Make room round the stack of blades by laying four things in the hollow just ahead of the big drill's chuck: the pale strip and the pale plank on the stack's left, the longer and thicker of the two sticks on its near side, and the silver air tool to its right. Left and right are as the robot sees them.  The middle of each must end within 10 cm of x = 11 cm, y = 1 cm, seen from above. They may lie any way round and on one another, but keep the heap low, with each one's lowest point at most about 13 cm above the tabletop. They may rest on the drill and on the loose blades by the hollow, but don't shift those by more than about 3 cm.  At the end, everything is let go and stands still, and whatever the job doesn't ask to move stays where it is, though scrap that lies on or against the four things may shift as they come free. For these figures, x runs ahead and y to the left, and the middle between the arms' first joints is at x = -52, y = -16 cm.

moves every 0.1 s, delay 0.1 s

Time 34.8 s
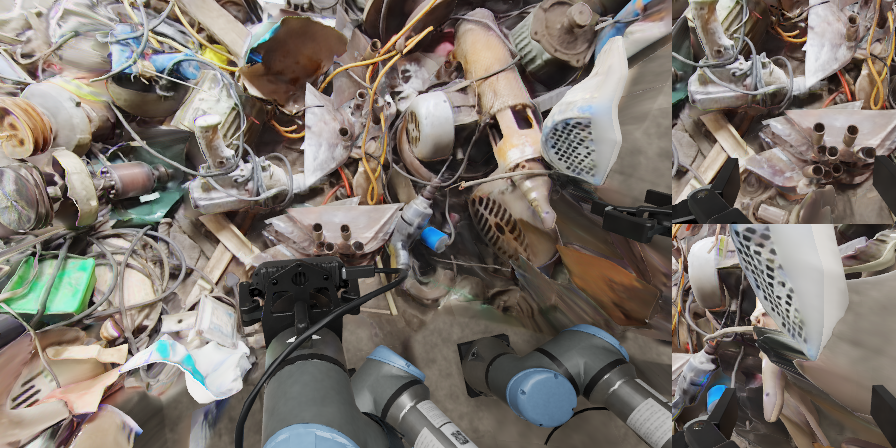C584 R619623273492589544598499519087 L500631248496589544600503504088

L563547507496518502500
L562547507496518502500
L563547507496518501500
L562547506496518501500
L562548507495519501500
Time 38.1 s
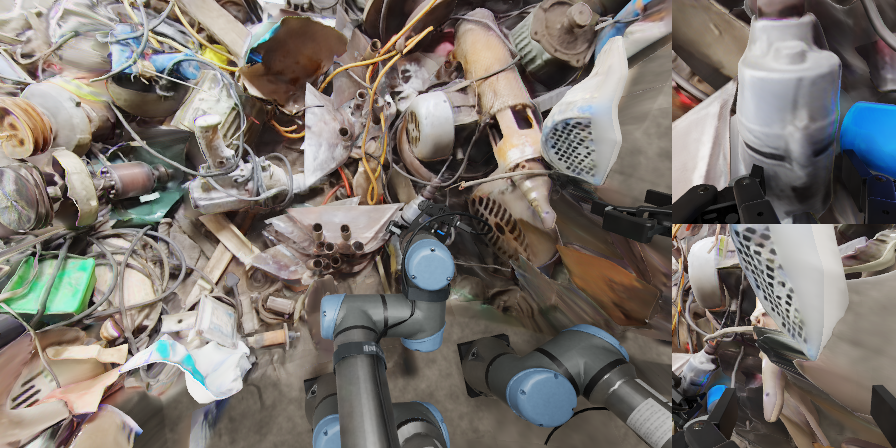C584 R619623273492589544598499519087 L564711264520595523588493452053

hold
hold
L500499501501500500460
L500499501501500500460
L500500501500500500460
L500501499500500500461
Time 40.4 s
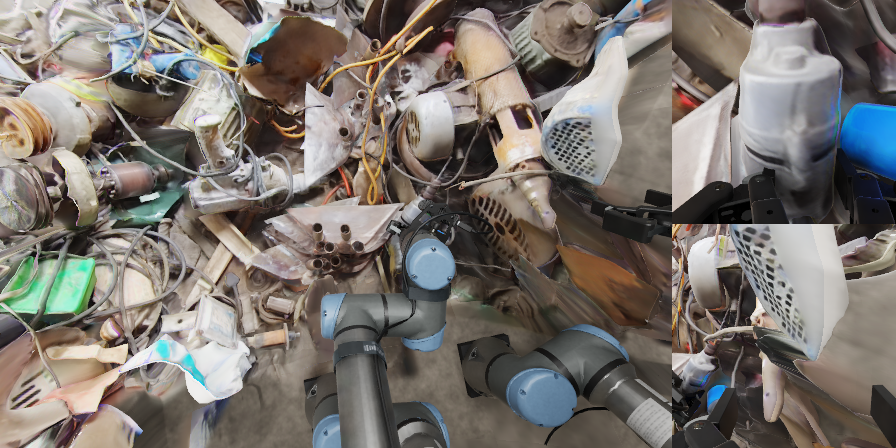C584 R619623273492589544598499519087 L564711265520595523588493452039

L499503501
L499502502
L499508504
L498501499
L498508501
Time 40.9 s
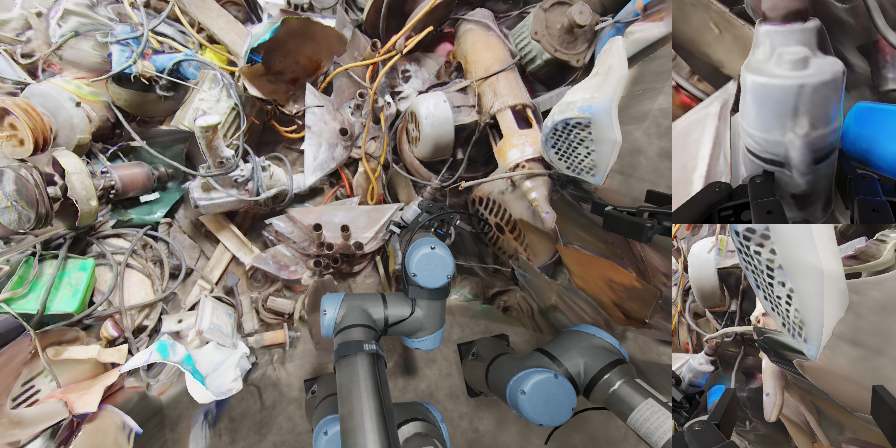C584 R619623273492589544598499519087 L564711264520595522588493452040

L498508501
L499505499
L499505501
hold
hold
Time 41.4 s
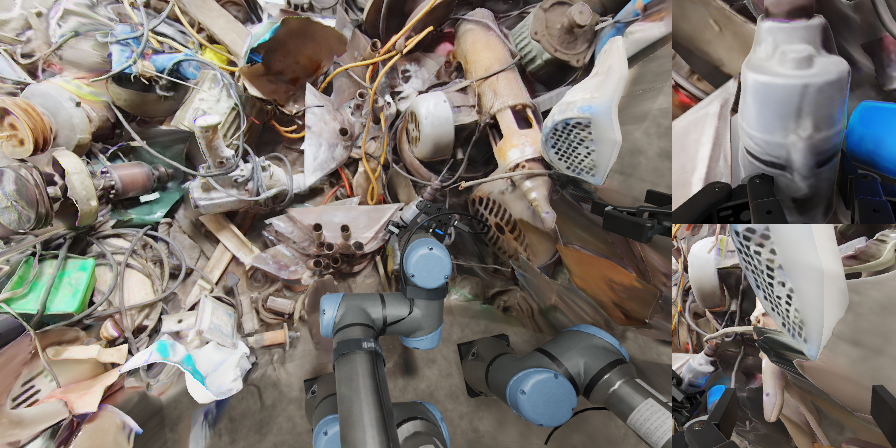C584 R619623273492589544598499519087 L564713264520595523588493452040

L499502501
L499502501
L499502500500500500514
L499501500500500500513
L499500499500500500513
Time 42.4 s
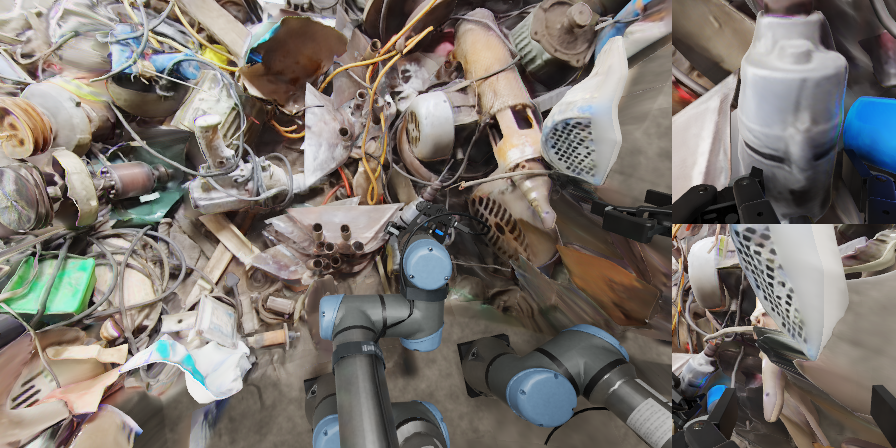C584 R619623273492589544598499519087 L564712263520595523588493452053

hold
hold
hold
L500500501501500500460
L500500501500500500460
L500500500500500500460
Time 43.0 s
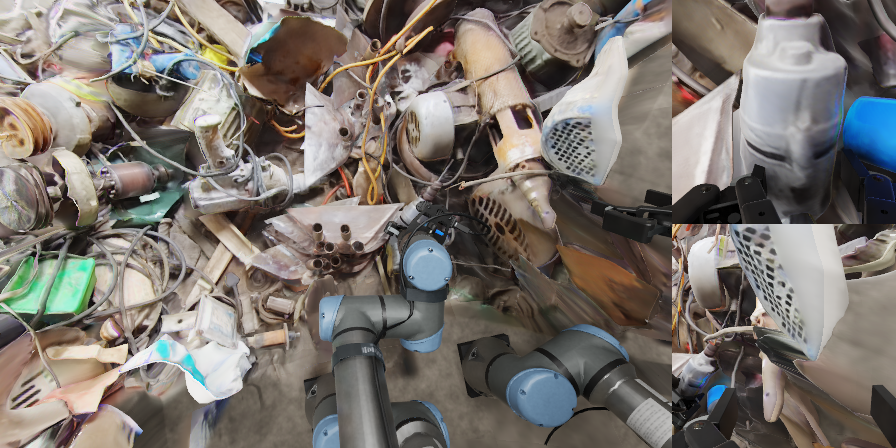C584 R619623273492589544598499519087 L563711264520595523588493452040

L500500499500500500461
L500500500500500500461
L500500500500500500461
L501501500
L501501500
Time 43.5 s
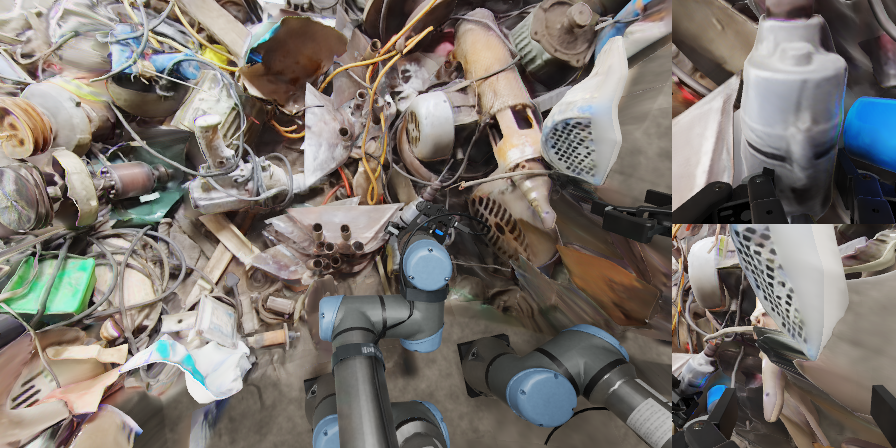C584 R619623273492589544598499519087 L563711264520595523588493452040

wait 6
L501500499
L501499499500498500490
L502499498
L502499498500497500490
L500500500500500500490
hold
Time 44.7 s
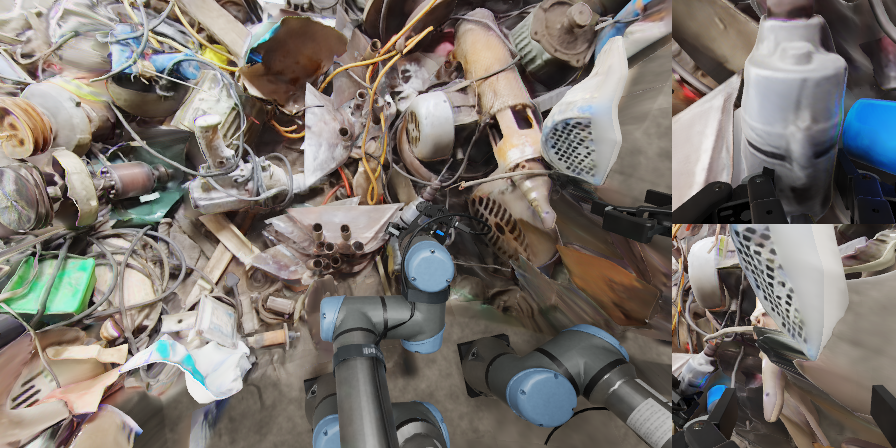C584 R619623273492589544598499519087 L564711264519595524589493455040

hold
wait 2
L501499500
L501498500
L500498500
L500497500
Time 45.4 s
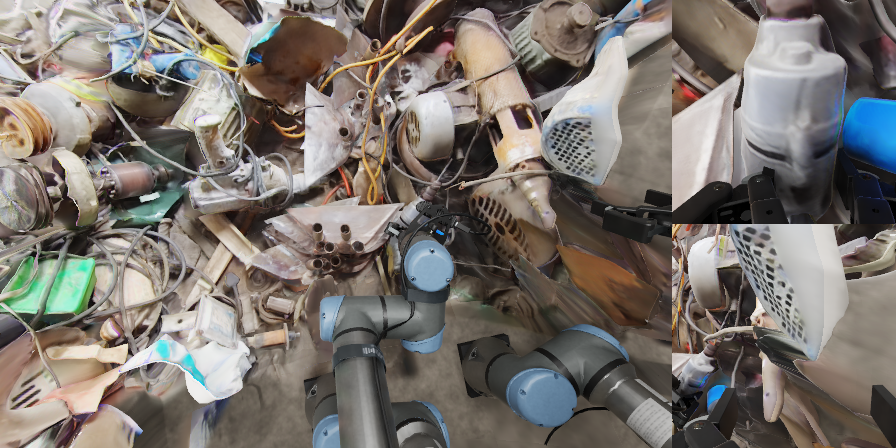C584 R619623273492589544598499519087 L564711263519595523588493454040

L500498501
L501498501
L501498501
L501498501
L500498501
L500499501
hold
L501499502
L501498501501499500490
L502498501501498500490
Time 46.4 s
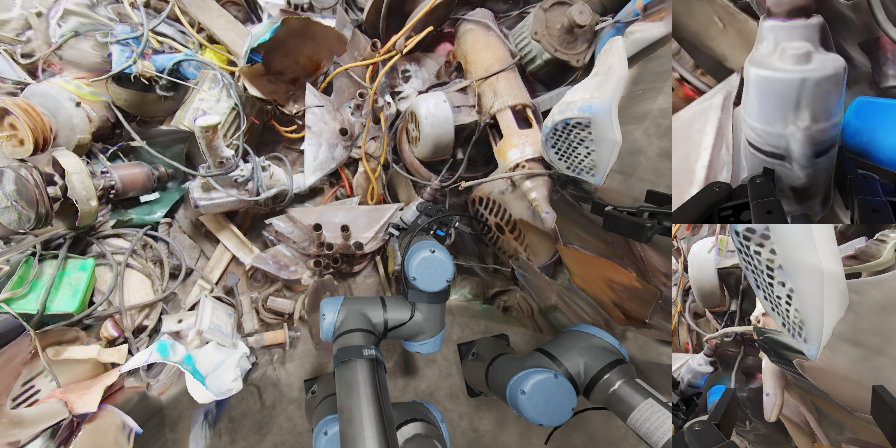C584 R619623273492589544598499519087 L564711263519595523588493454040

L501498500
L501499499500498500490
L501498499500497500490
L502498499500497500490
L502498499
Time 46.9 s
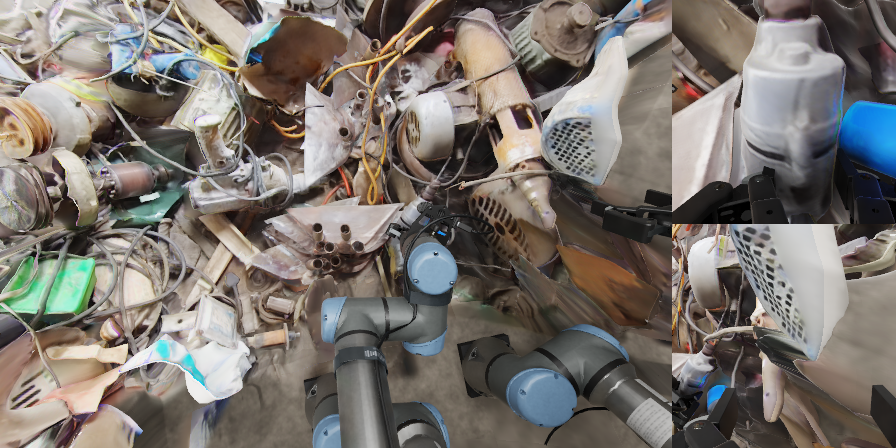C584 R619623273492589544598499519087 L564710263518595525590494458040

L501498499
L501497499
L501496499
L501495500
L501494500
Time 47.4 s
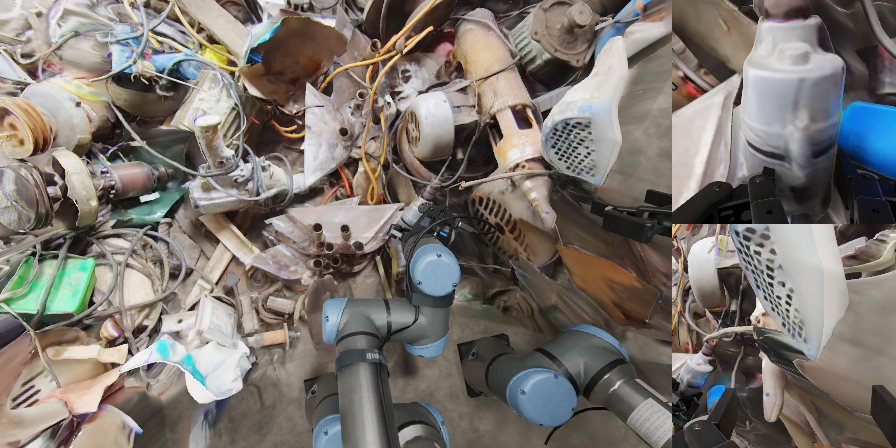C584 R619623273492589544598499519087 L564708263518595524590493458039

L501494500
L501493500
L501493500
L501493500
L500492500
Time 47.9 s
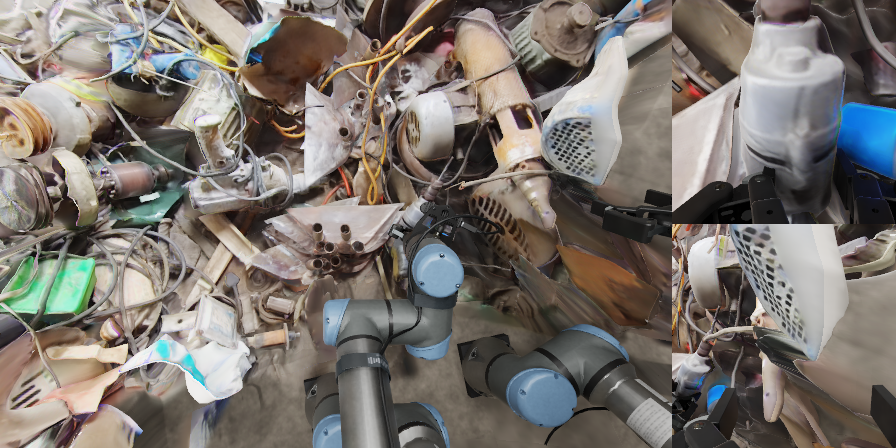C584 R619623273492589544598499519087 L565706263518595524590493458039

L500491501
L500493501
L500497501
hold
hold
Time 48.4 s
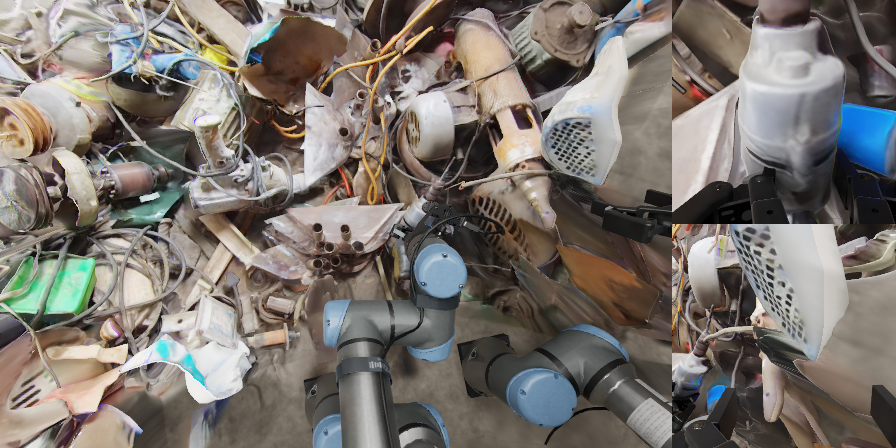C584 R619623273492589544598499519087 L565704263518595524590493458039

L499496497496500502490
L497494493492500504490
L492488485484500507490
L489486478479500509490
L500500500500500500490
L500500500500500500465
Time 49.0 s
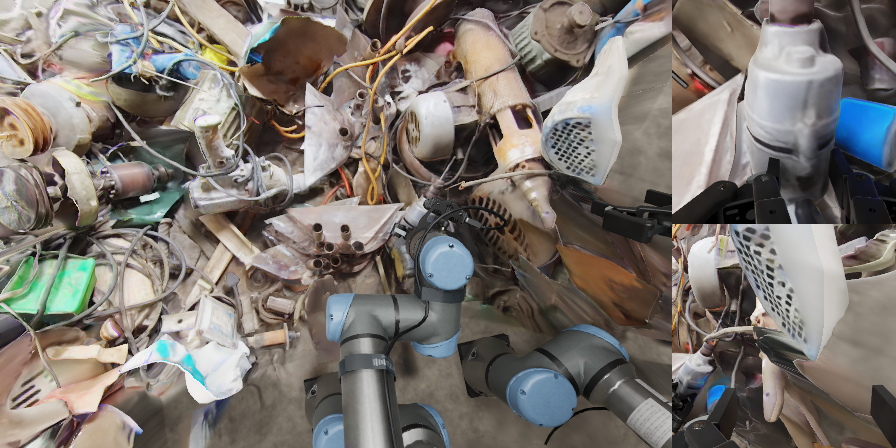C584 R619623273492589544598499519087 L563700260513599512591493459027

L504509507509500496473
L500503500500500499480
L496498493499500500487
L497503496
L498504496
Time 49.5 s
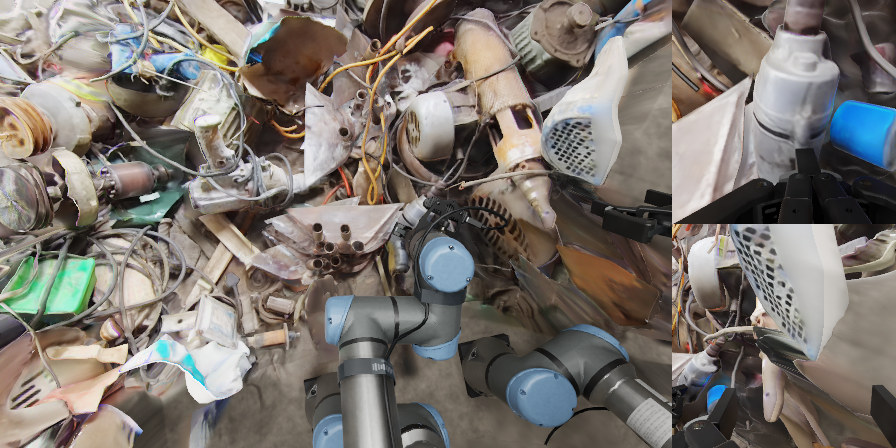C584 R619623273492589544598499519087 L563700262516597520591494458000

L499503500
hold
hold
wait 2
L499501499501502500540
L498501500503504500540
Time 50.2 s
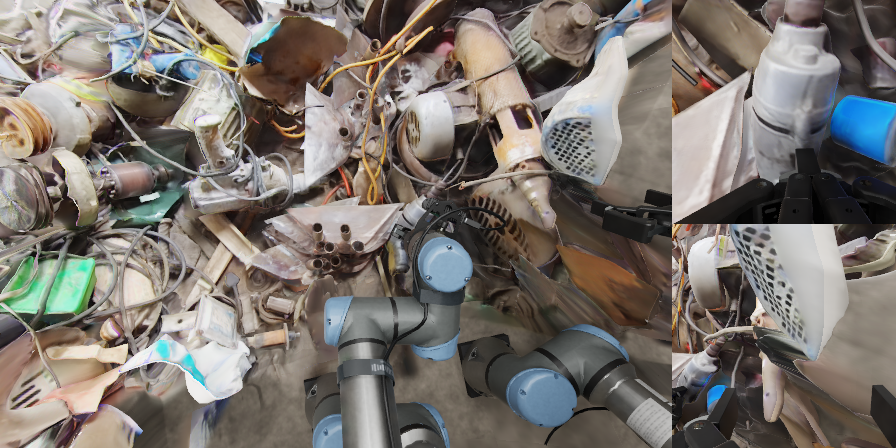C584 R619623273492589544598499519087 L563701262516597520591494458002

L497501501506507500540
L496500501507508500540
L496500500508509500540
L496500500508508500534
L499506502505505500522
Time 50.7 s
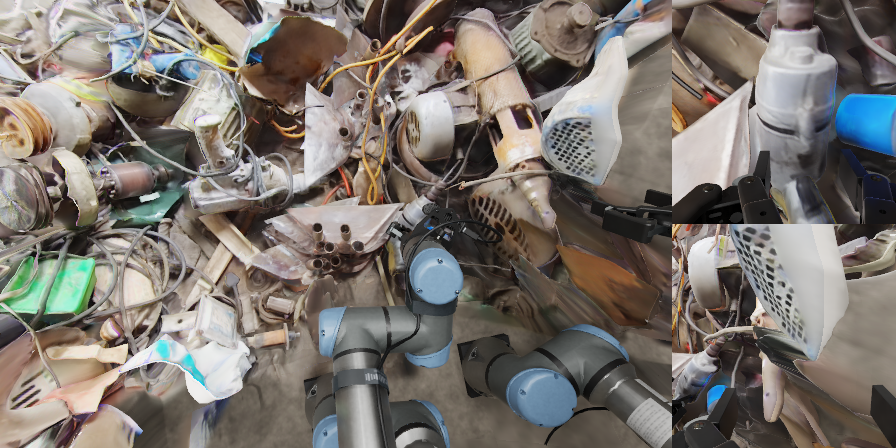C584 R619623273492589544598499519087 L561701263518594528585499447061

L501512504502502500510
L504518504
L505520504
L505517502499500500494
L504513501499500501494
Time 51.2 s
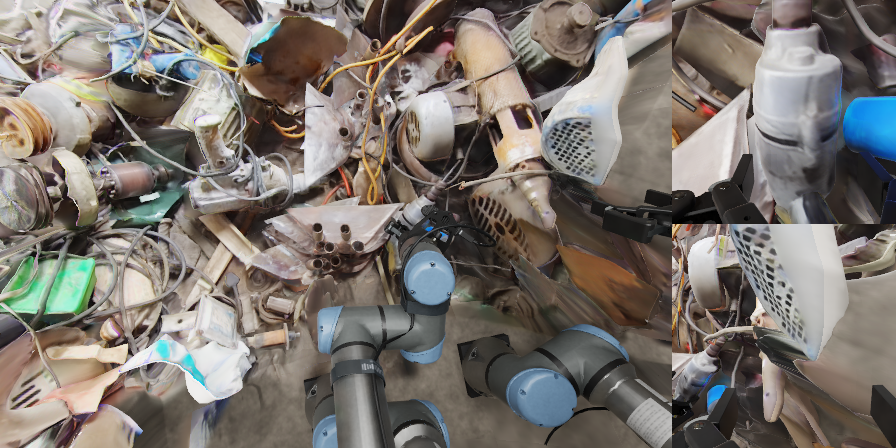C584 R619623273492589544598499519087 L562707265519593530584500445070

L504510500499500501489
L505510500500500500494
L505510500500499500489
L505510500500499500494
L503507499499500500494
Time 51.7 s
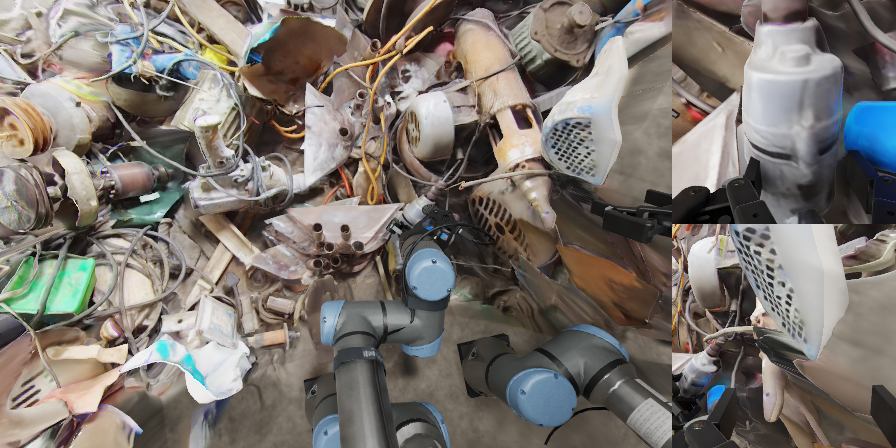C584 R619623273492589544598499519087 L564711265518594530584501446053

L501504499
hold
hold
hold
L500501499500500500460
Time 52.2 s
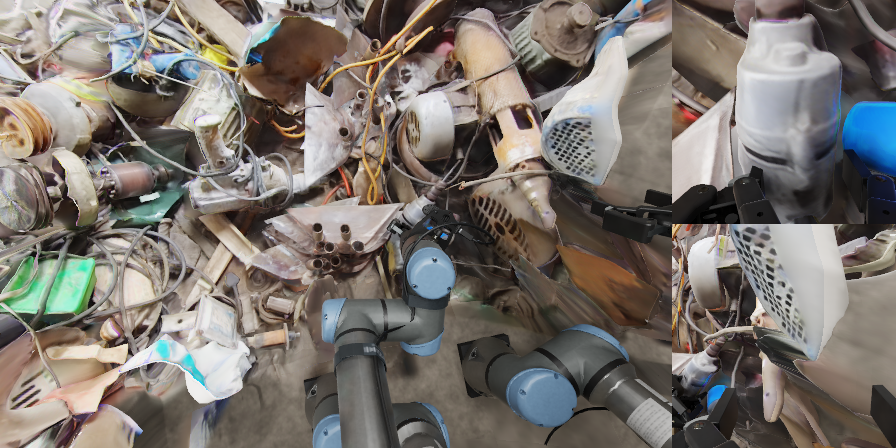C584 R619623273492589544598499519087 L565712265519594529584500445053

L500501499500500500460
L500500500500500500460
L501500499500500500461
L501500499500500500461
L501500499500500500461
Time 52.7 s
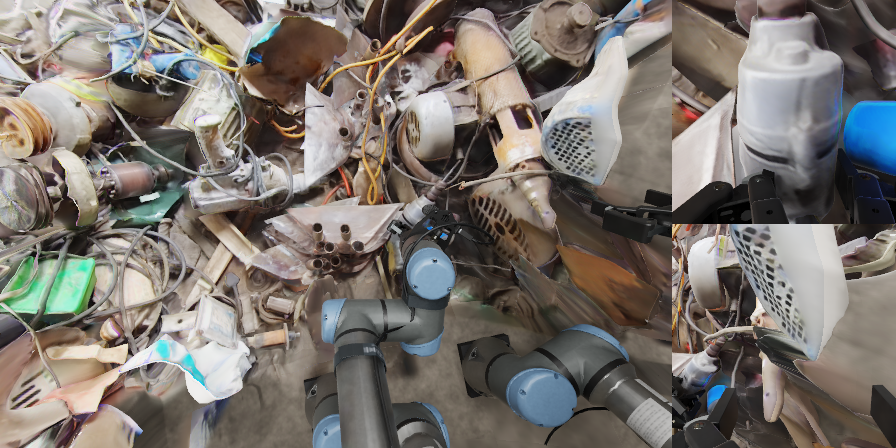C584 R619623273492589544598499519087 L564712265518594530584501446040

L501500500
L501500500
L501500499
L501500499
L501500499
L501500500
L501500500
L501500499
L501499499500499500490
L501497498500498500490
L501494497500497500490
L501492497500496500490
L500489498500496500490
L500488499501497500490
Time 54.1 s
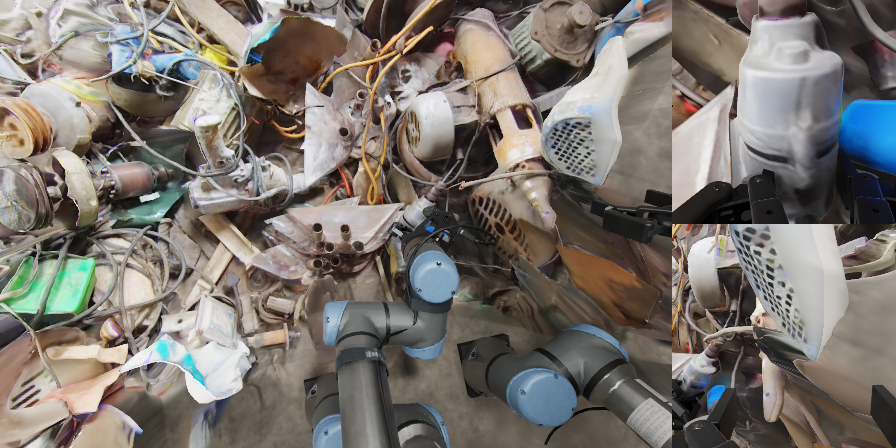C584 R619623273492589544598499519087 L565710264517594530587500450039

L500486500
L500485501502498500490
L500487501
L500488503
L501492504
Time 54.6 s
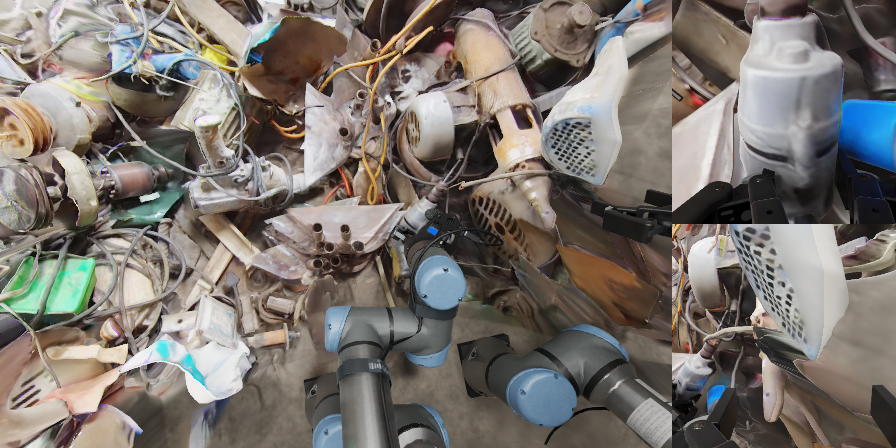C584 R619623273492589544598499519087 L565706263516594530588500452039

L500494504
L500496503
L500497503
L500497503
L500497503
L500497502
L500498501
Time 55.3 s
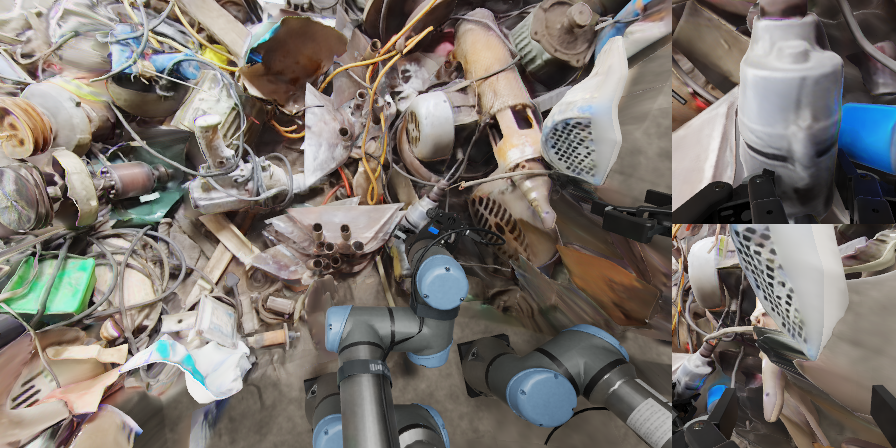C584 R619623273492589544598499519087 L565705263516594531588500452039

hold
hold
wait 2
L499498499498500501490
L498497497496500502490
L497495494493500504490
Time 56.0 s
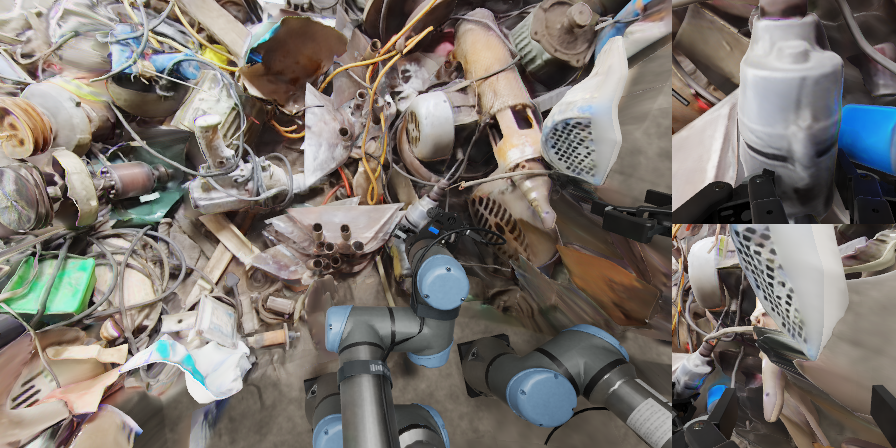C584 R619623273492589544598499519087 L564704263515594529588501452039

L496495491491500504490
L494492489489500506490
L492490486487500507490
L485484480485500509490
L479480475483500509490
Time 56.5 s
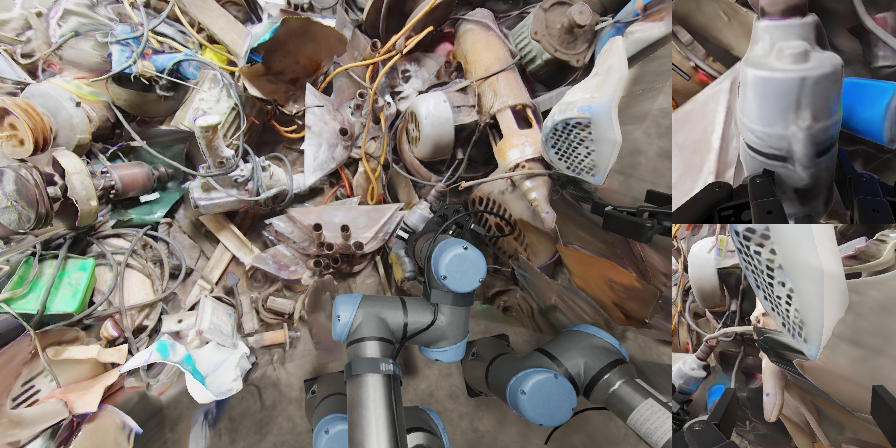C584 R619623273492589544598499519087 L561700258506599512588500452039

L474477474484500509490
L473477478485500508490
L473476485490502506490
L474475492494504503490
L472471502499507501490
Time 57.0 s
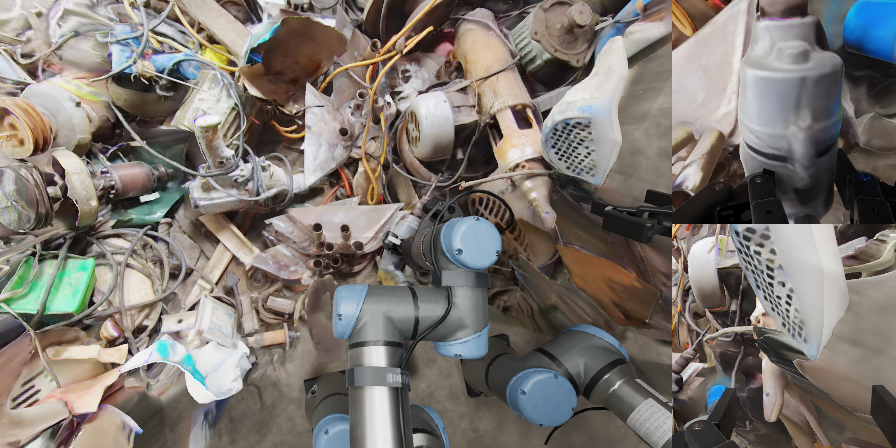C584 R619623273492589544598499519087 L550689249495600493586500450039

L470468508500509500490
L465466516501510499490
L464467518500510499490
L471477517500511499490
L481487512500512499490
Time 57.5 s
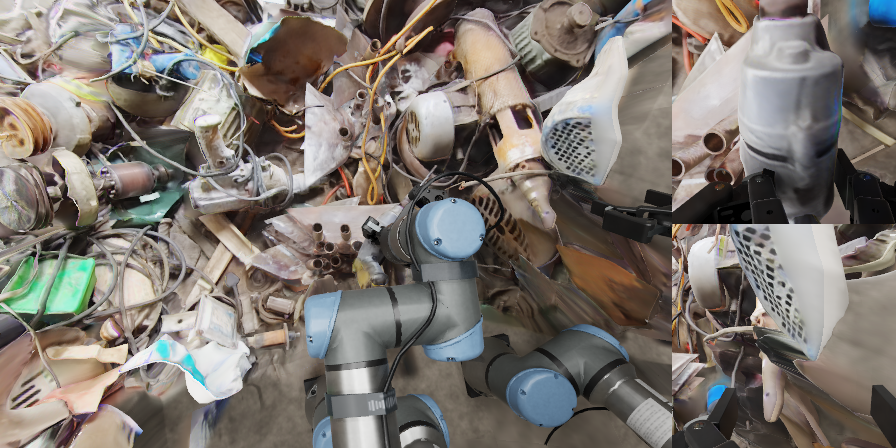C584 R619623273492589544598499519087 L535675256495600495578500437039

L488496507499512499490
L488495508500514499490
L489496509499516500490
L490497508500515500490
L490498509500514500490
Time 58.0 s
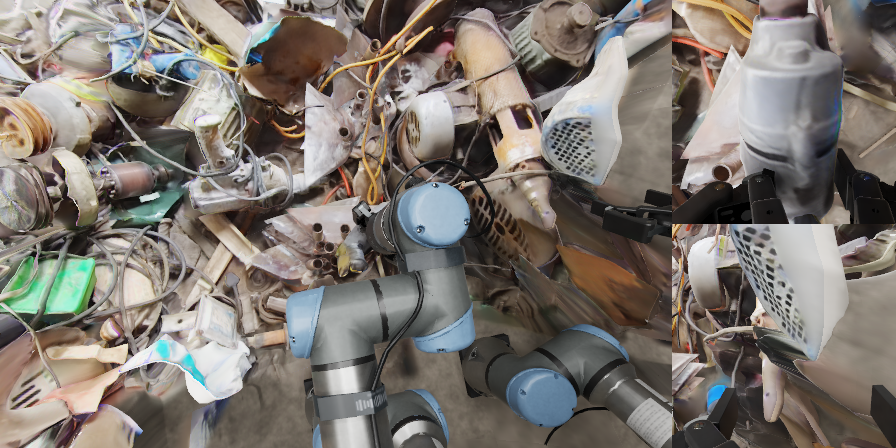C584 R619623273492589544598499519087 L530673260495600495562500421039

L489498508500515499490
L490498509499515499490
L490498509499515500490
L490499510499515500490
L489499510500515500490
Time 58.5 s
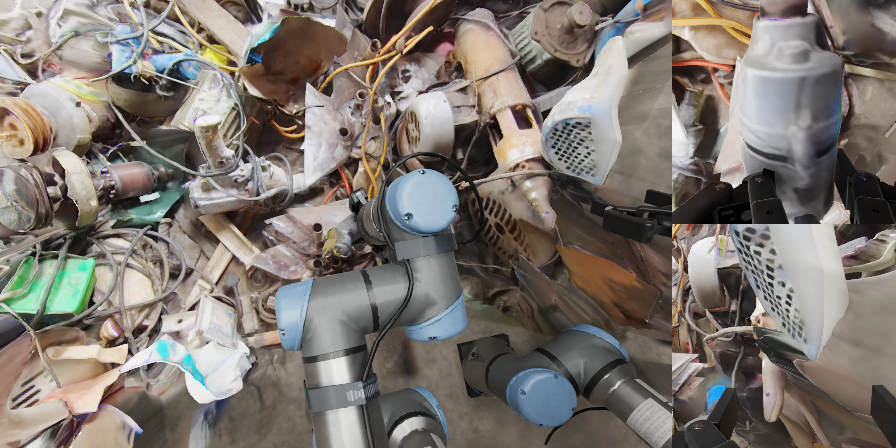C584 R619623273492589544598499519087 L526672264494600497542499409039

L489499511500515499490
L489500510500515499490
L489500511500515499490
L489500510500515500490
L489500511500516500490
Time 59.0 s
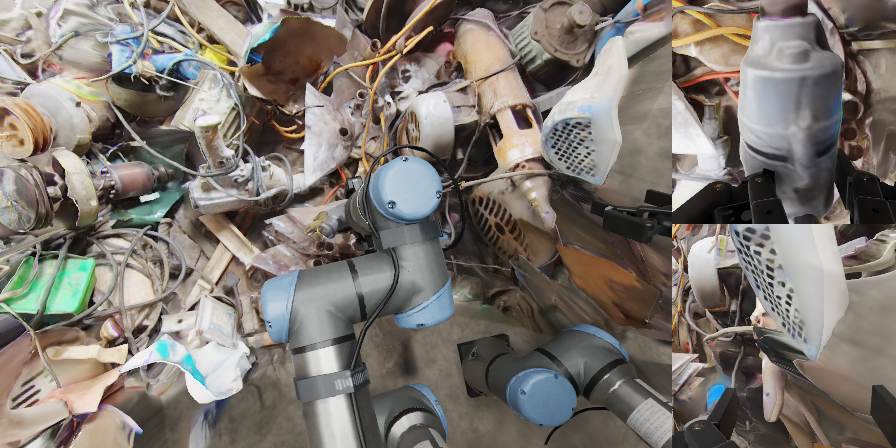C584 R619623273492589544598499519087 L521671268495600498520500402039

L489500511500515500490
L489500511500515499490
L489500511499515499490
L490501511499515499490
L490501511499515500490
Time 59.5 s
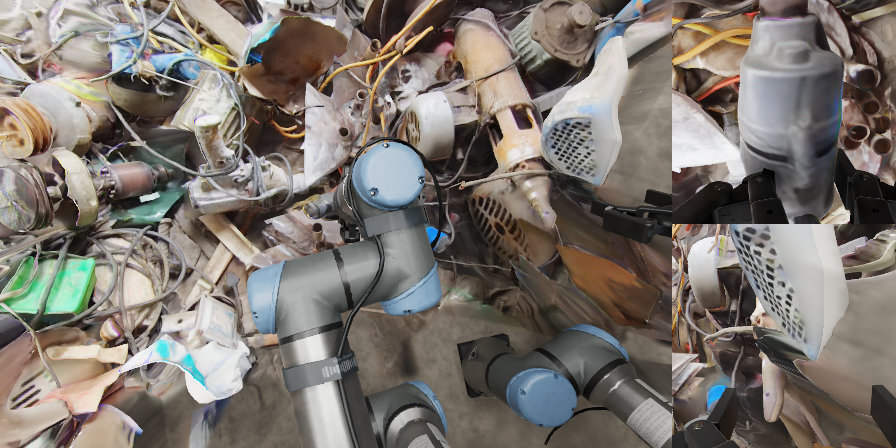C584 R619623273492589544598499519087 L516671274495600500495499400039

L490501511500516499490
L490501511500515499490
L490501511500515499490
L490502511500515500490
L490501511500515500490
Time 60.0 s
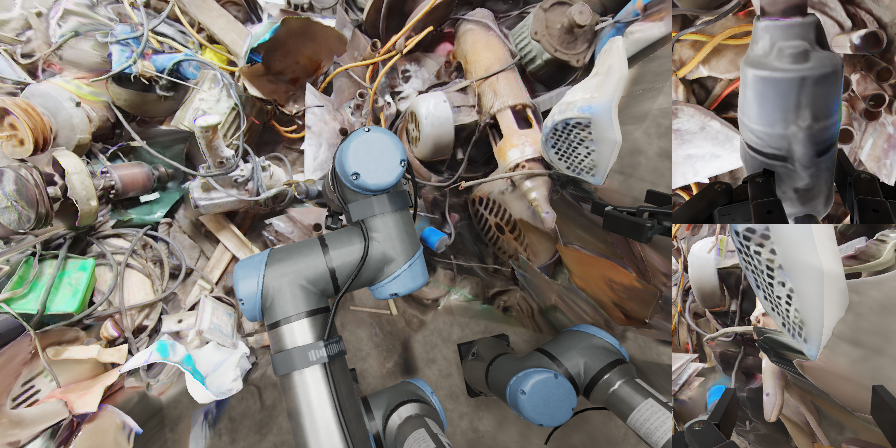C584 R619623273492589544598499519087 L512671279496600501472500404039

L490502511499513500490
L490501512499511500490
L490502512498511500490
L489503512498511500490
L493502508499508500490
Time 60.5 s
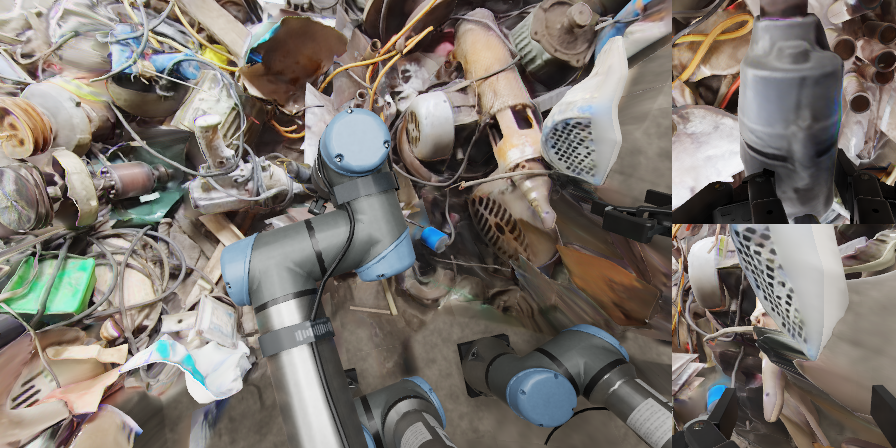C584 R619623273492589544598499519087 L507671284496600501454499411039

L492503508499507500490
L492502509499508500490
L490503512498511500490
L490503512498511500490
L493503508498507500490
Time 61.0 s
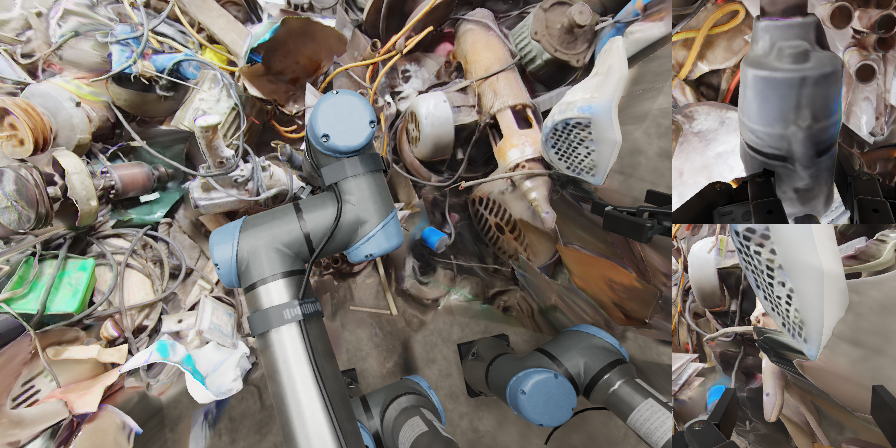C584 R619623273492589544598499519087 L503672289496600500442497419039

L492503508499507500490
L492503509499508500490
L490504513498511500490
L490504513498511500490
L493503507498508500490
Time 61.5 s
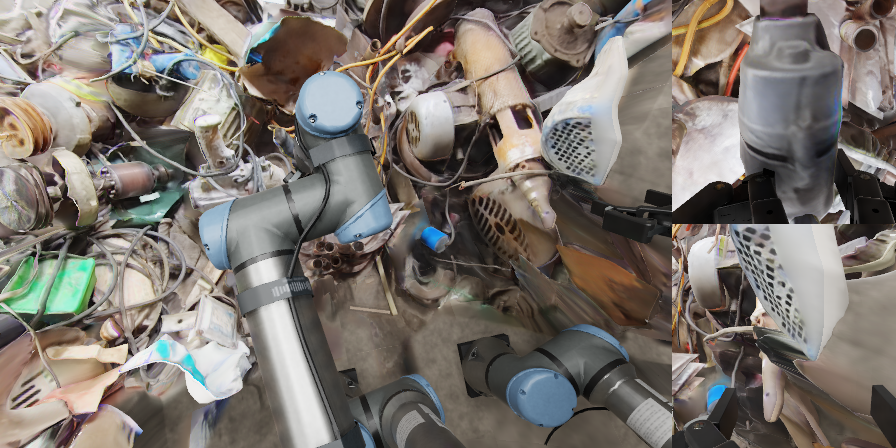C584 R619623273492589544598499519087 L500673294495600499431496428039

L493503507499508500490
L493503510499508500490
L490505513498511500490
L490504513498511500490
L493503508498508500490
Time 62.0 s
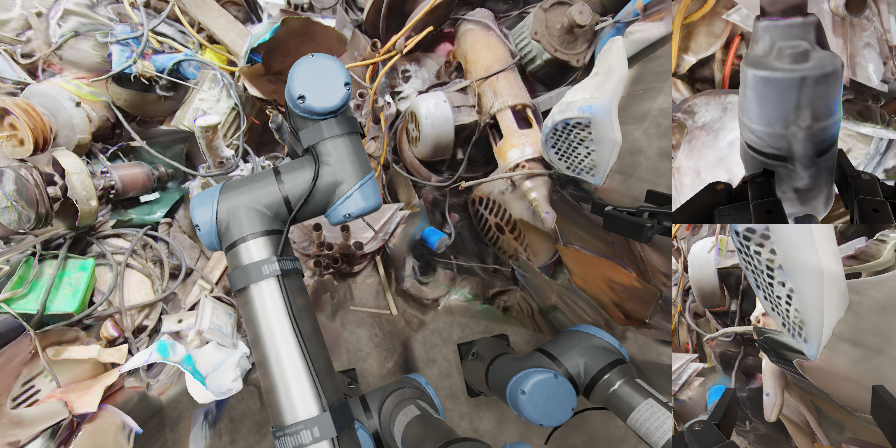C584 R619623273492589544598499519087 L496674299495600498421495439039

L493504508499508500490
L493505509499509500490
L490506512498512500490
L492504510498509500490
L492506508498510500490
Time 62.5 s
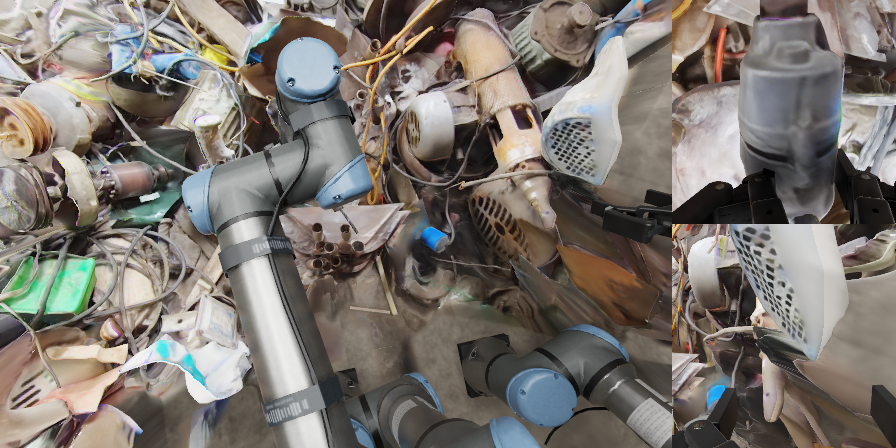C584 R619623273492589544598499519087 L493676303494600497413494451039

L493508509498512500490
L494507507499510500490
L495509507499507499490
L496511505499505498490
L495515507498506497490
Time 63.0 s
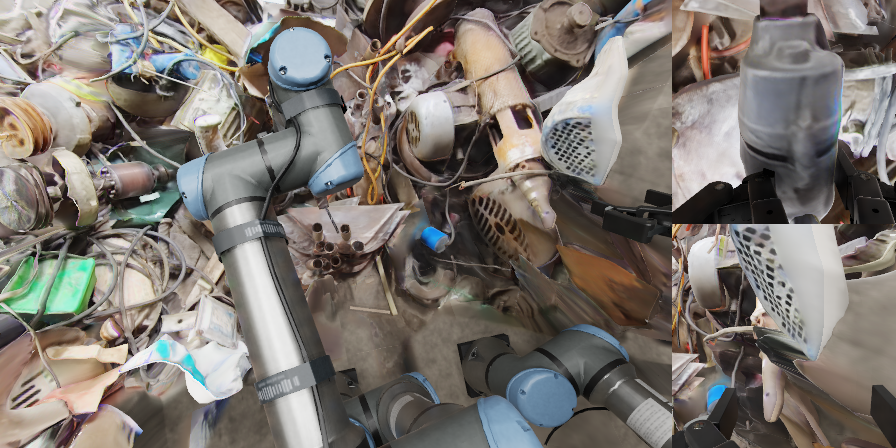C584 R619623273492589544598499519087 L491679307495600496407494463039

L495513507498505498490
L497514505498505498490
L499516503498506498490
L499517503498506497490
L498519502498506497490
